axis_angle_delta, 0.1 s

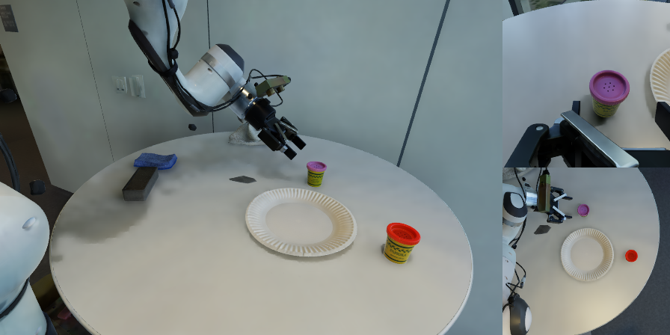R 582 -225 85, -6 -82 -57, -100 7 0, 75. Camera -51 -359 339, 83 35 -43, 40 -92 2

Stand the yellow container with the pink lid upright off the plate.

done
